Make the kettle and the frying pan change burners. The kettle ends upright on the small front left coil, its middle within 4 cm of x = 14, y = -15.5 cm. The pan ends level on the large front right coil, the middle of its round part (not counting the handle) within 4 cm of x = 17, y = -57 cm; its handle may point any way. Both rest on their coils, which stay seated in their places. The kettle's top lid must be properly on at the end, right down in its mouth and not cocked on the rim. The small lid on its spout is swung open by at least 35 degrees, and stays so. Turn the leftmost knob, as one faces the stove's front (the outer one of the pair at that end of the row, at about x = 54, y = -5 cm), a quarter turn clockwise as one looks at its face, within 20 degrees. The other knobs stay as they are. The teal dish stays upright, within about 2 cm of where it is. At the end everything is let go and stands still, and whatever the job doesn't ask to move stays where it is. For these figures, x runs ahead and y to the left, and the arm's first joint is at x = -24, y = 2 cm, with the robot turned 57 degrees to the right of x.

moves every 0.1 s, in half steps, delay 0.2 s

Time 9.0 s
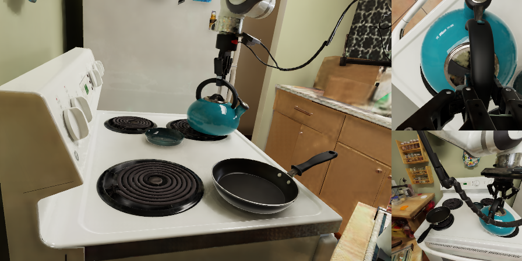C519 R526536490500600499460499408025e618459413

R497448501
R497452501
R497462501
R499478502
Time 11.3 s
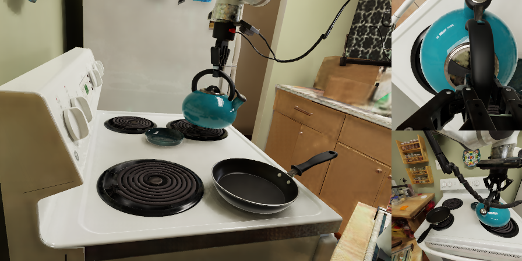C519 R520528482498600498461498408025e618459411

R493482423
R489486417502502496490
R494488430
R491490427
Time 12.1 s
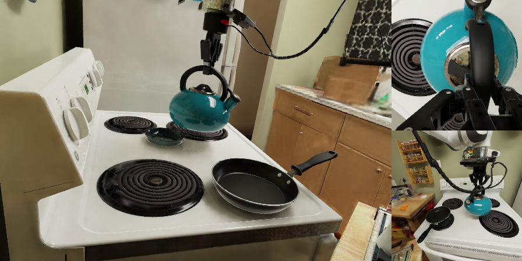C519 R511524458498600497462496408025e619456404

R489494430506502496490
R485494426508502497490
R489494441508502497490
R488494438508502497490
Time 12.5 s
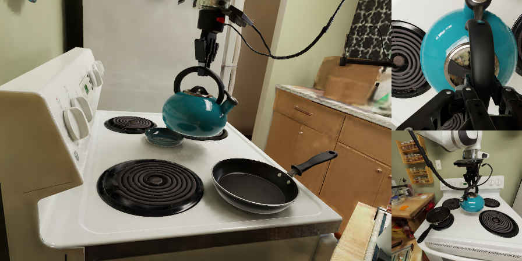C519 R507524446498600496462495408025e619455401

R485494435508502497490
R482494427508502497490
R488494443510502498490
R485492439510502498490
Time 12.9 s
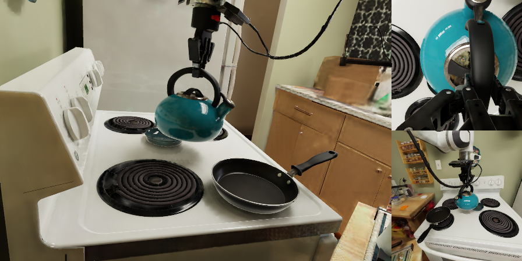C519 R504524434498600496463495407025e618455399

R481492438510504498490
R476492431507504499490
R480492446507502499490
R474492443507502499490
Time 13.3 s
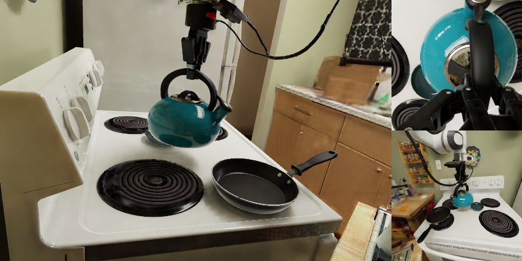C519 R500524423499600496462496407025e617455397

R469494440509502500490
R462494432509502500490
R464494447509502500490
R459496442507502499490
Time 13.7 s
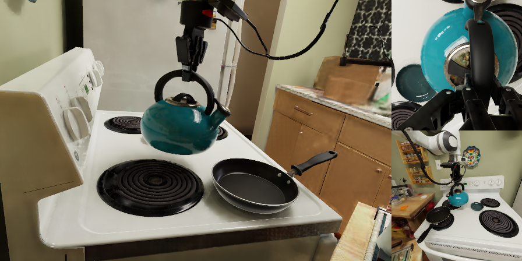C519 R498524412499600496463496407025e617456395

R455498441507502499490
R453500433507502499490
R459500447507502499490
R462518450507502499490
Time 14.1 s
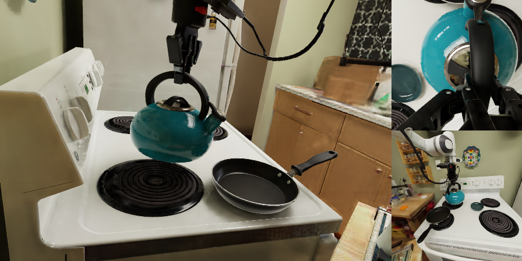C519 R494524400499600497463496407025e614457393

R466532459507502499490
R468540465507502499490
R468538469506502501490
R472536480506502501490
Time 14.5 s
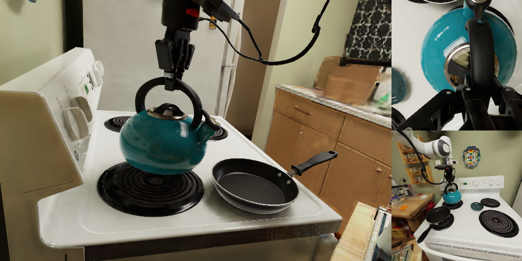C519 R490528391499600497463497407025e611458392

R478532490506502501490
R484528497508502502490
R487524500508502502490
R488520501508502502490
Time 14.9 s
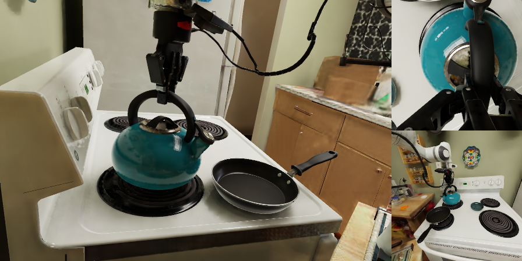C519 R488534387500600496463496407025e607460391

R493520501508502502490
R495520502508502502490
R496520503508502502490
R496516503508502502490
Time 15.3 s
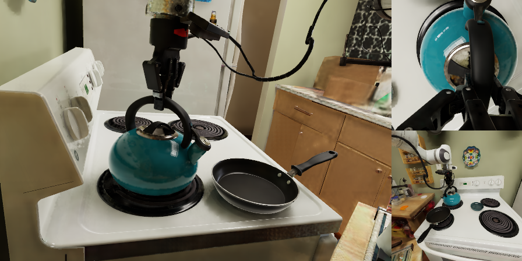C519 R487537386500600496463496407025e606461391

R498514504506502501490
R498514504506502501490
R498514504506500501490
R498514504506500501490
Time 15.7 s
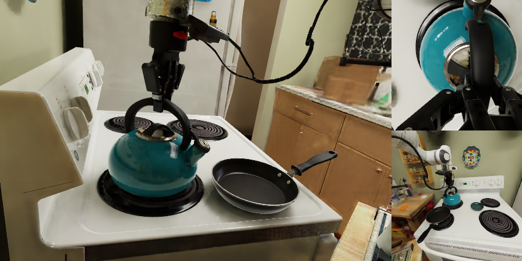C519 R486538386499600497463497407025e606461391

R498514504506500501490
R498514504506500501490
R501512503
R502512505
R505512504
R505512504
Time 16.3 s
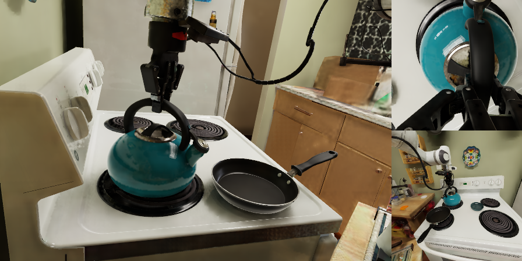C519 R486538386498600499463498407025e606461391

R505512504
R505512504
R505512504
R505512504501502498525
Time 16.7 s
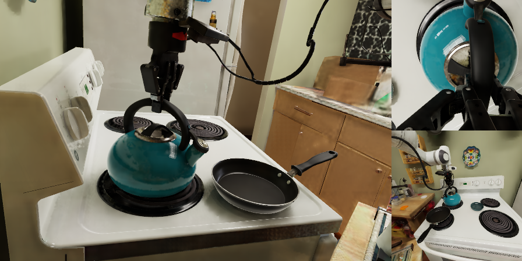C519 R486538386498600499463498407025e606461391

R505512504501502498525
R505512504502502496525
R506508501499500497518
R503500499499500497508
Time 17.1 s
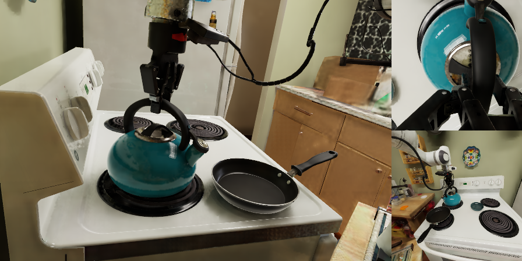C519 R486539387498600500462499407038e606461391

hold
R499496497
R499496497
R499496497
R499496497
R499496497
R499496497
R499472497
R497450496
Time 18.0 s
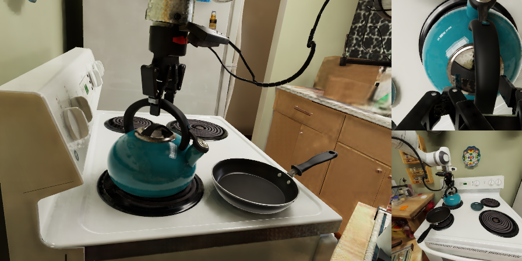C519 R486540387499600500462500407051e606461391

R525428485502492501500
R554418475506484501500
R581440466511476501500
R600464464515472501500
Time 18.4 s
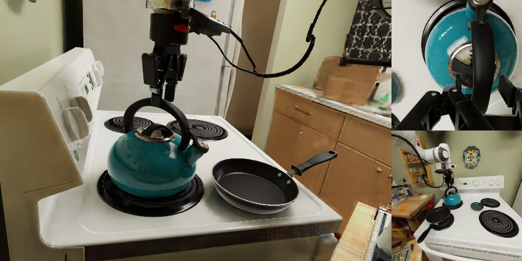C519 R487533387499600501463501407051e608460390

R612492466518470500500
R594508481516476499500
R594514485517476502500
R593516487516474503500
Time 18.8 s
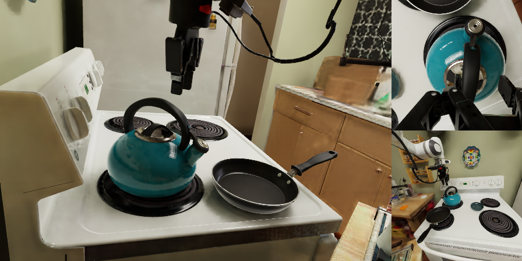C519 R498525380500600505473505404051e617455387

R601516485518472504500
R583514489515476505500
R587516486517476506500
R589520486517472506500
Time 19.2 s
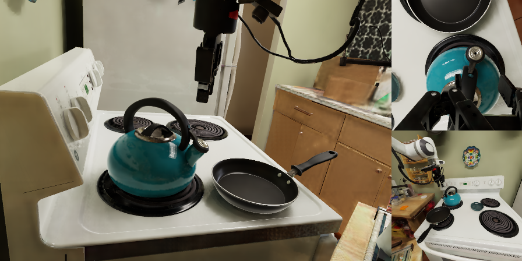C519 R509526376500599511484511402051e627451384

R597526483519470507500
R579524489517476506500
R580532490517474506484
R582540491517472506484
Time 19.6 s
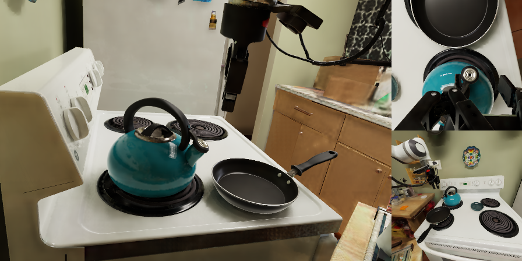C519 R520528372499598517495517402051e638448382

R588548489520468505487
R571540495517474506500
R571548495517474506500
R571554496517472506500
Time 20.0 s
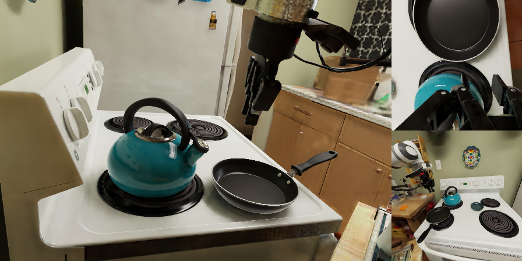C519 R530532368496597523506524403034e648447380

R574566494517468506500
R561554498515474505500
R561558498515474505500
R560562500517474506500
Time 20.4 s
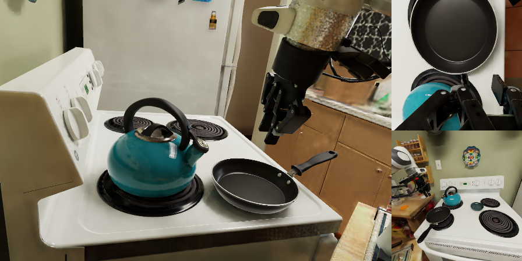C519 R539539364493595529516530406034e656447379

R563572497517470506500
R553560501514476507500
R550556502513476506500
R545548504513480506500
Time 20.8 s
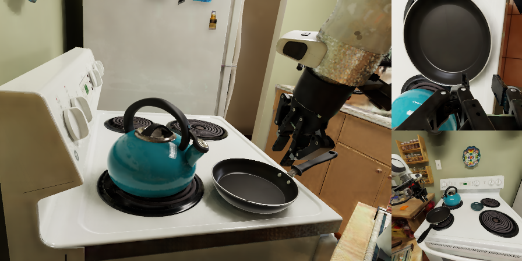C519 R547547362489593534526536410034e661448378

R540546504513480506500
R538542505511482505500
R532536507510484507500
R527530509508488506500
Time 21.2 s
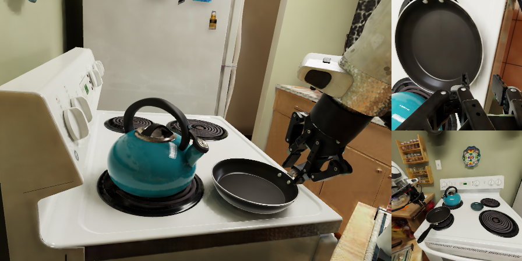C519 R553554360486592537534540415034e665448378

R522526510508490506500
R520524510506490505500
R518522509505492507500
R518524509505492507500
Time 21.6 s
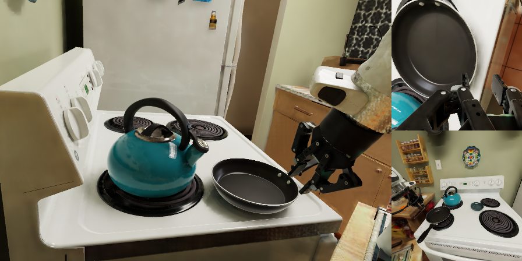C519 R556557359484591539538542418034e667449377

R518524509505492507500
R515520510505494507500
R513514511505494507500
R510510512504496506500
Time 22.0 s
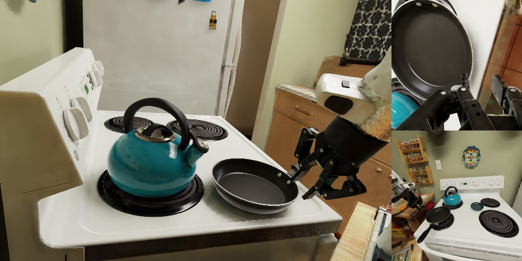C519 R558559359483590540541543419034e667449377

R507508512504496506500
R506510512504498506500
R507510512504498506500
R506508512
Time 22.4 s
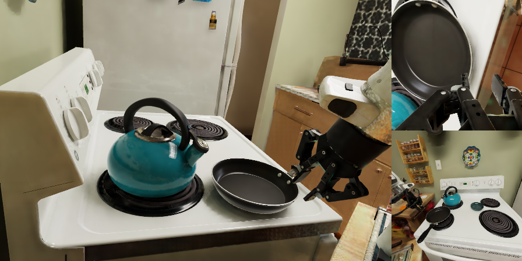C519 R558560358482590540541544420034e668449377

R505504509
R501500507
R498498504
R496500503
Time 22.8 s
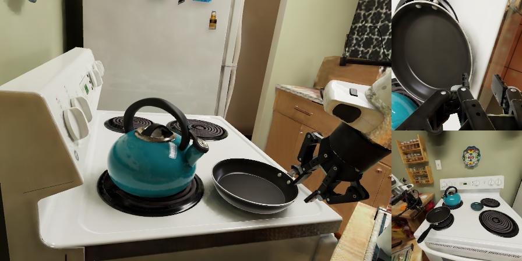C519 R559561359480589541541546421034e670449377

R496500500
hold
hold
hold
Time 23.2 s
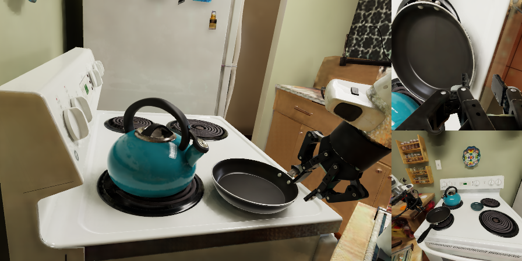C519 R559560360479589541540546421034e671449377

hold
hold
hold
hold
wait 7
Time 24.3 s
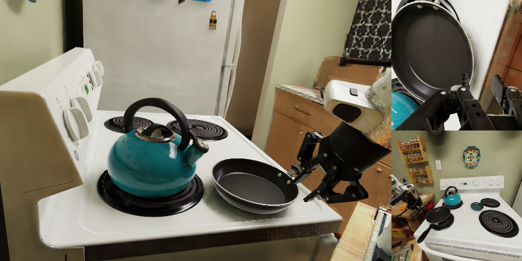C519 R559561360480589541541546421034e670449377

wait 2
R497518512
R493536519
R488562530503500499500
R487584536
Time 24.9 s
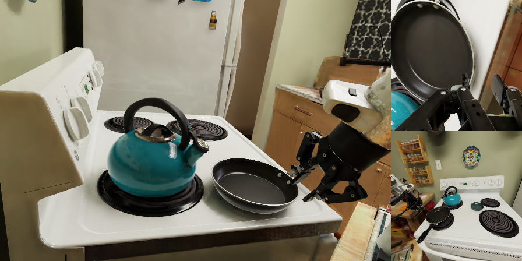C519 R558561360480589541541546421034e669449377

R493574528
R497562521
R499548515
R500536513
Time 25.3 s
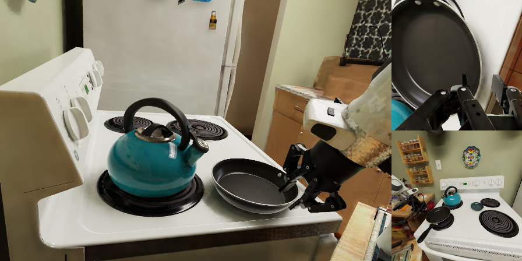C519 R556570365480588543541547422034e661448375

R503532512
R505524509
R505518507
R506512505
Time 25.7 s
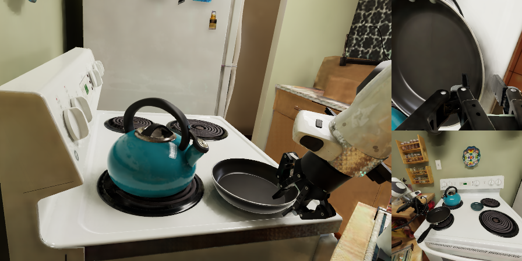C519 R554575367481588542541547422034e656448375

R509510504
R509508504499500502465
R510508503499500502465
R509508504499500502468
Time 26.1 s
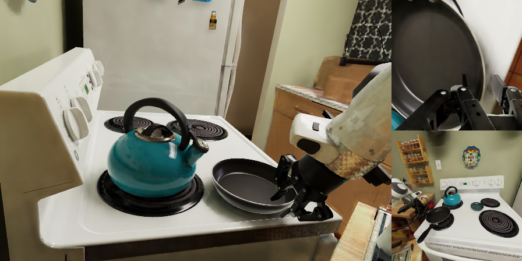C519 R554576367481589542541546422033e655448375

R509506504499500502479
R509506504499500502489
R509506504499500502493
R509506504501500503493
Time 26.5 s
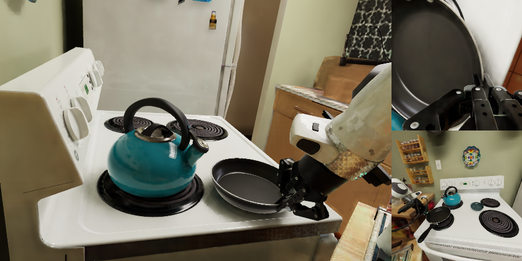C519 R554577367481589542541546422007e655448375

R509506504499500502493
R509506504
R509506504
R509506504
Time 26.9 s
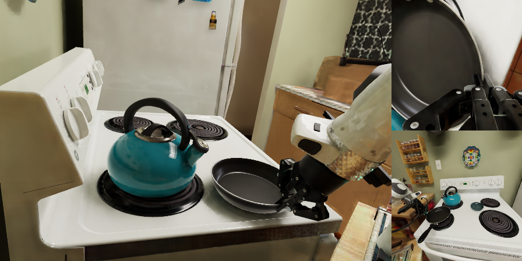C519 R554577367480588542541547422007e655448375

R509506504
R509492504
R511478505
R521458508
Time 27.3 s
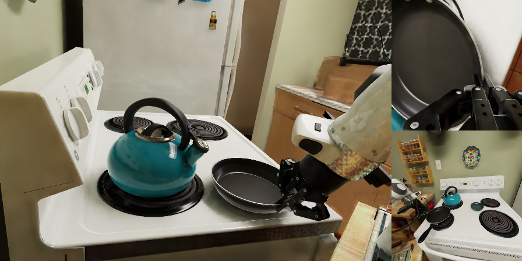C519 R554577367479588542541547422007e656448375

R529440510
R531436510
R531436509
R524450505
R518460504
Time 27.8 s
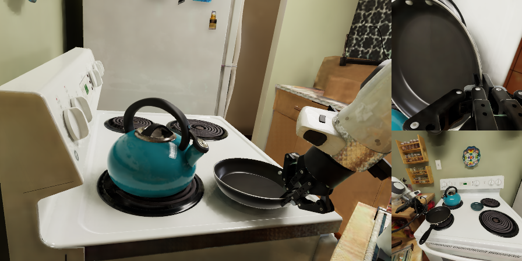C519 R556573368480589541540546421007e661448375

R512468503
R508472502
R507474499
R507474499
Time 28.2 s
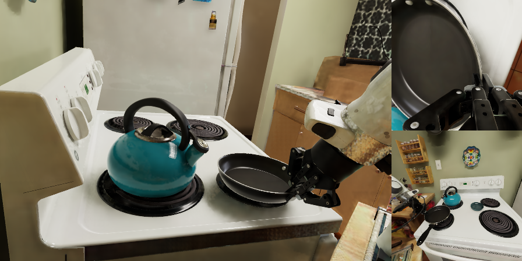C519 R558571369479588542540547421007e666449375

R505476498
R501480498
R499486497
R496494498
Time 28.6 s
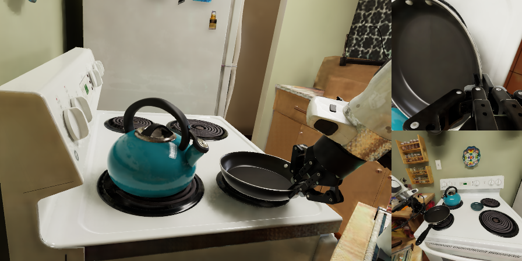C519 R559568369480589542541546421007e668449376

R496500498
R496504498
R496504498
R496504498
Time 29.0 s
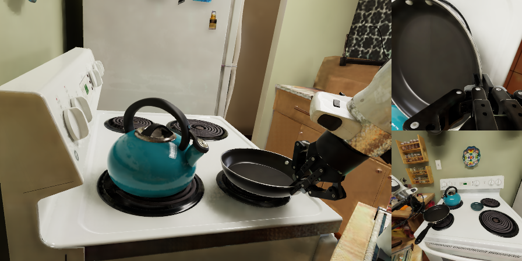C519 R559567369479588542541547422007e670449376

R490504522
R480504546
R471504573
R465502590
R460504596503496504493
R469506574503496504493
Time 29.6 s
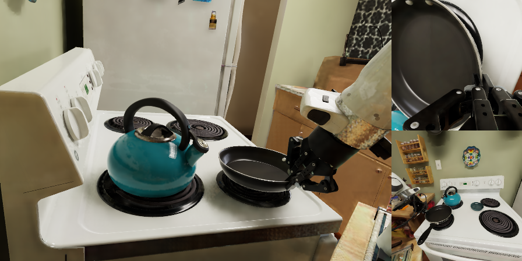C519 R558566375482589542540545421007e669449377

R470508570503496504493
R471508573503494504493
R466506584502494505493
R470506570502494505493
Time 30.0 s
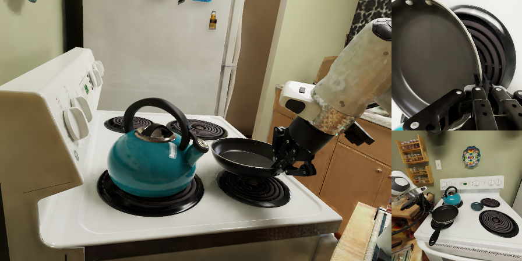C519 R554566387482589542540546420007e667449377

R470508572503496504493
R467508573503496504493
R461504581503494504493
R464504565502494505493
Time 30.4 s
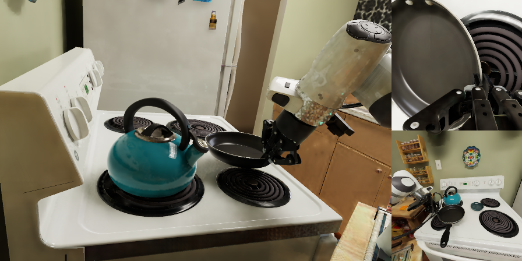C519 R550566399482589543540546421007e664448377

R462504568500494504493
R461504572500494504493
R456502581503494504493
R461504566503496504493
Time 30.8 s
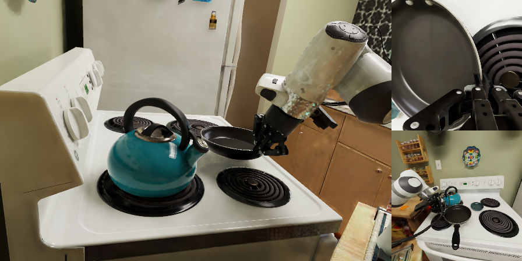C519 R547566410482588543540547421007e660448378

R460504565501496503493
R458506568500494504493
R453504579500494504493
R460504565502494505493
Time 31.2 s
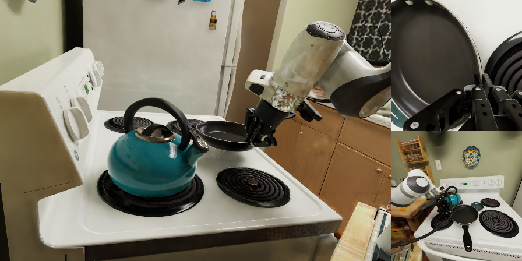C519 R544565422482588543540547421007e655447380

R459506567502494505493
R455506569502494505493
R453504579500494504493
R459504562500494504493
